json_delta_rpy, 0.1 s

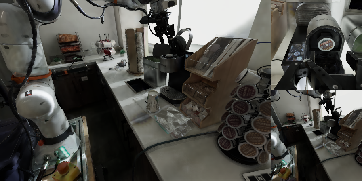R 684 61 379, 31 2 -95, -5 100 0, 68. Camera 198 -549 485, 34 81 -48, 90 -43 -8

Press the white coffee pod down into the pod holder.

{}
